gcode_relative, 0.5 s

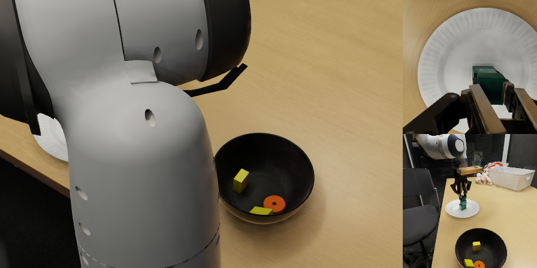R 582 52 96, -3 -9 -100, -96 28 1, 32. Camera -187 2 856, 63 -13 -77, -20 -98 0

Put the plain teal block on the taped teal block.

G91 G1 X-0.6 Y0.0 Z0.3 A-0.1 B0.1 C0.0 S49.5
